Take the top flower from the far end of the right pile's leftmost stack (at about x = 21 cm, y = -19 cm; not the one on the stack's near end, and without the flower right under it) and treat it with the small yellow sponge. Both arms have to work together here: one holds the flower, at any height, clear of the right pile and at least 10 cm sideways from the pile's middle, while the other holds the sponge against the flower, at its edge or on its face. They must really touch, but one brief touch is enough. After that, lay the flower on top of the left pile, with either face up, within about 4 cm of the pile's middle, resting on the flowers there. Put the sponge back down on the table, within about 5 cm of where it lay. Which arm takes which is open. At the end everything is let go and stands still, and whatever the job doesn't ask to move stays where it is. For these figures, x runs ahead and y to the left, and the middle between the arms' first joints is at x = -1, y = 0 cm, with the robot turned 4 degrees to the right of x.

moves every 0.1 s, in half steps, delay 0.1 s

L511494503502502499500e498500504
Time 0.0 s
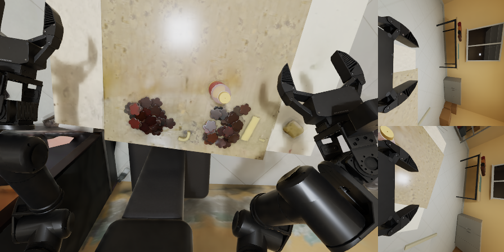C609 R558611254482558579597498524094e542608139 L418616284516528595599501483095e401610142

L545478508507512500500e493498511
L590456514513524502500e487496524
L633440512515534502500e480492537
L665432499520544502500e472488547
L686432480522552506500e468484552
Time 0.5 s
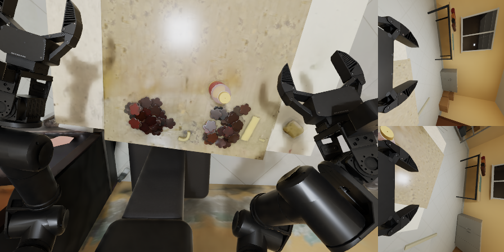C609 R558611254482558579597498524094e542608139 L438606286534519592594504465095e397609148

L695446456521556508500e464478557
L697462431520558509500e460474559
L681488408516560511500e458468558
L658514389512560512500e456464554
L625540381506556515500e454460551
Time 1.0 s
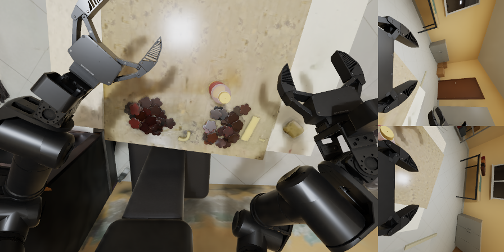C609 R558611254482558579597498524094e542608139 L482595272571508570568517429095e389603160

L592560377503552517500e455458546
L560572382501546518500e455458538
L530582391497540518500e457458533
L508582404495534515500e462460525
L491574422495526515500e466464521
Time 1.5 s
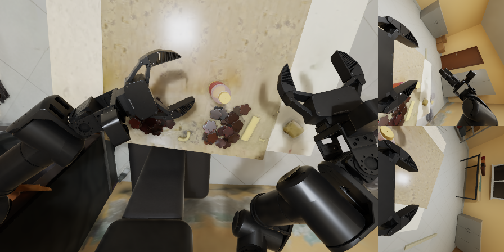C609 R558611254482558579597498524094e542608139 L503610242593518533528525407095e377593170

L482564439494520513500e472470515
L482544455495514508500e480478510
L487528475497508507500e489486504
L494512490e495494503
hold
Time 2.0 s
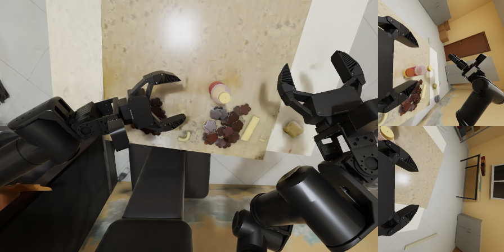C609 R558611254482558579597498524094e542608139 L500623228595527517510523403095e371586174

hold
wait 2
L502516480498508504500e501500502
L500556430494528513500e501496506
L485598374488548523500e503492512
L460622340483560534500e500488516
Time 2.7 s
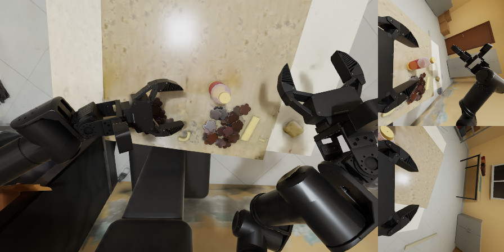C609 R558611254482558579597498524094e542608139 L499631217594534501494520402095e371585175

L433624337482562536500e500486516
L423600367485552533500e499488514
L438564416490534522500e499492510
L473526470496512509500e500496504
L493506497
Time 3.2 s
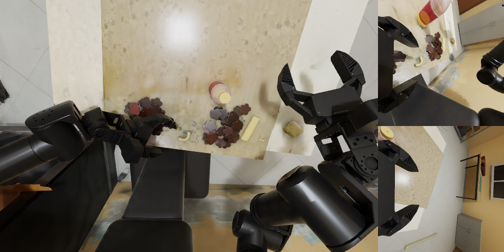C609 R558611254482558579597498524094e542608139 L486654185574553459451501413095e371583178

hold
hold
hold
R495502475498486492500 L507510496500496500460
R489504451494472485500 L514522492500490500460
R491508438492466484494 L516528484499488498460
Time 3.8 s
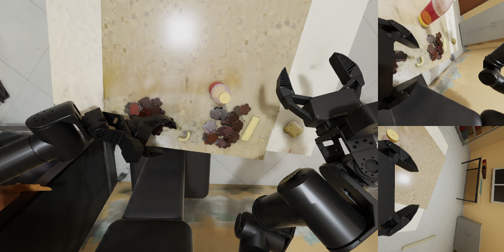C609 R557611252479558578596496528094e543608138 L485655185574553460452500412091e371583178

R489508439492466484494 L515528482499488498460
R493508437493468481491e561472435 L516526484498490501470
R490506436494466482494e558468437 L518526483498490501480
R493508437491468482493 L513526487500494500491
R491508438491468482495 L506530490
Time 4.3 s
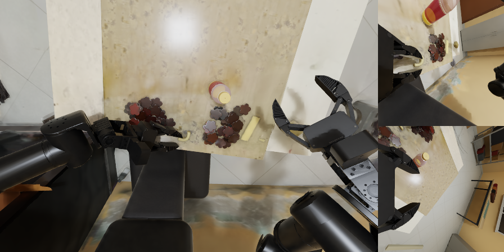C609 R553613235465568564579484559085e559601121 L489662182579553468462500407031e372587174

R486508438494466482494 L507528496
R488510437492466484495 L507528496
R487512440492466484494 L504516495
R487514443494466482495 L501506497
R483518445492468484494 L502502499500500500484
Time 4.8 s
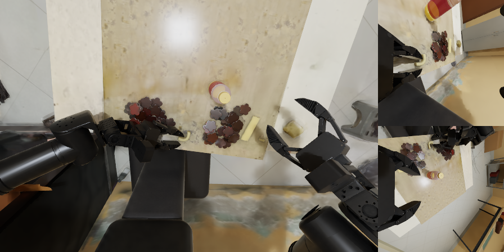C609 R549615220459577548554478581077e567594110 L490668181578553468463500407029e375590173

R482520446491466482495 L502502499500500500484
R479522450492466484494 L502500499500500500482
R478524452492466484495e541456483 L502500499500500500489
R477528458492466484494e546452491 L502500499500500500494
R475530459491466482495
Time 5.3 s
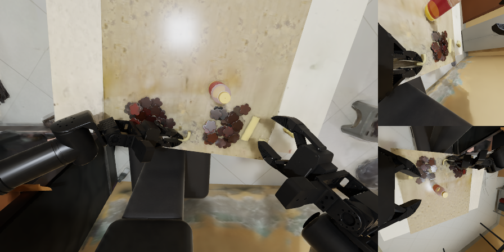C609 R544620207460586530523477595069e575585104 L491668181578553468463500407010e375589173

R473532463492468484493 L495470503
R473532467494468485495 L491442508
R481524476495478491500 L491446512
R482528478494478490500 L483454526
R478534476494472485500e537468531 L469454537
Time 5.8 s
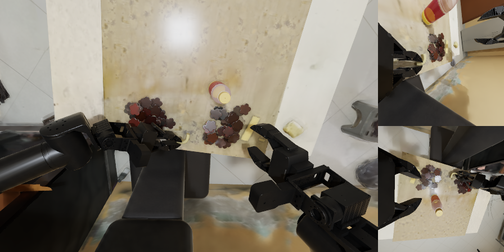C609 R539627199465592516495481598062e582578107 L489660182578553468462499407009e370586174

R480526482495480491500e533472527 L474464539
R481528484495480491493 L472480542
R476536479495474487493 L461488551500498500500
R480528486496478489495 L464494552
R478528487496478489495 L464496549
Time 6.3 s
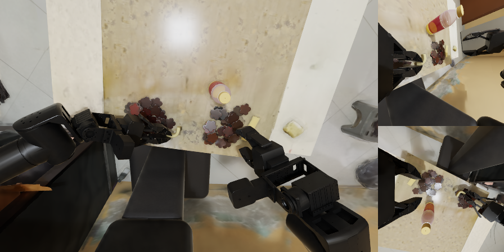C609 R533635195473596505473487596056e589572115 L481654192579553468463499407009e366581175

R477534488495472487500 L459494552
R482528490495478491500 L464496549
R483530494497478490495 L465494551
R478536494495474487500 L458494555
R481528495496480489500 L465496551
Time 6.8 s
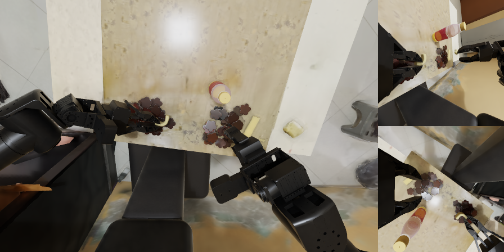C609 R528643192483598496452495588051e591573125 L472652202579553468463499407009e365578176

R479530501497478490500e489520544 L466494548
R478538502495472487500e482526552 L458492555
R483530503496480489500 L465494551
R480530505497480490500 L467494550502496499500
R479538508496472489500 L462492553
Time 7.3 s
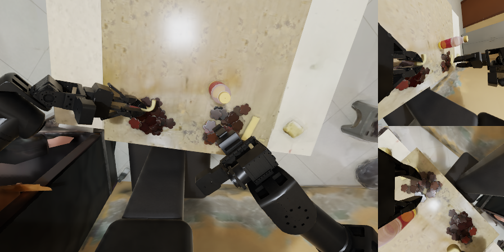C609 R524651192495599490436505577049e587580136 L463652214579553469463499407009e365577178

R481530507495478491500e481516546 L466494548
R486528511497482490500e483510550 L469494546
R488532514496478489500 L467494546
R484532512496478489500 L466494548
R492518510499488494500 L481494530
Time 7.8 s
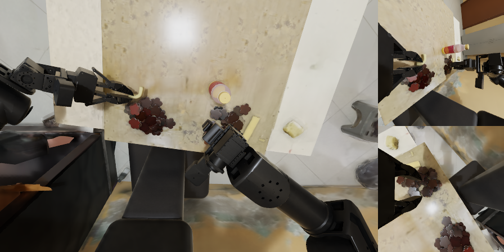C609 R519659193507599486422514561049e581586146 L454651224579553469464500407009e368577181

R494512506498492497500e497494530 L487494524
R494512506500492496500e499490533 L485494525
R497512507500492496500 L483494526
R496510505498494497500 L487496522
R496508505498496497500 L490496518
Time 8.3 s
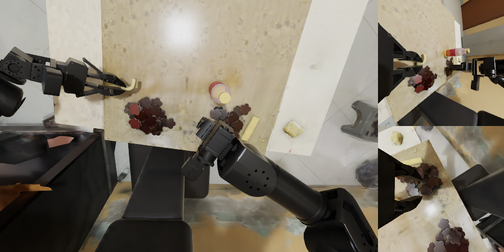C609 R518663195511598485418518555049e578587152 L450650230579553469464500407009e370577183

R498506504501496497500e500492523 L491494517
R498506504501496497500e504486526 L492494514
R500506504498496497500 L492494514
R498506504499496498500 L492496514
R499504503 L494496513
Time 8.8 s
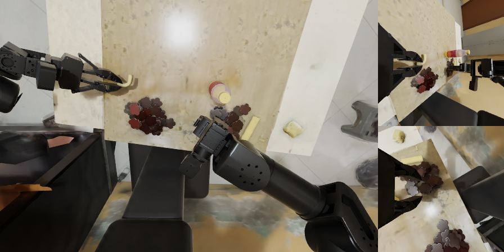C609 R517665195514598485417520552049e577586157 L448650233579553469464500407009e372578184

L498496508
Re503492512 L500494504
Re503492512 L500494504
L500496504
hold
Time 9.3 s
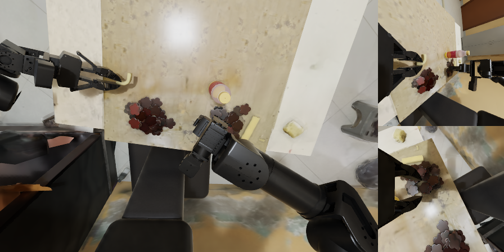C609 R517665196515598485417520551049e577585158 L447650234579553470464500407009e372578184

hold
hold
hold
hold
hold
